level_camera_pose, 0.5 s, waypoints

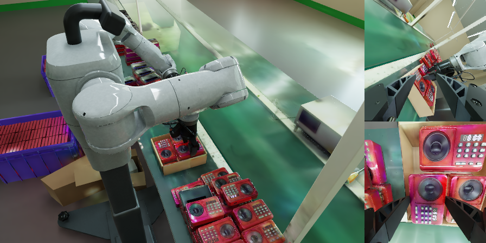R 37 804 728, 2 100 -6, -36 6 93, 72. L 18 711 926, 41 29 -86, -36 -82 -44, 56. Camera 878, 0 67 75, 100 0 0
R509701432502600494464506593072 L504678481541529414464418456056

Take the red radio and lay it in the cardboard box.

R509704432504600495465506593031 L504678481541529414464418456058
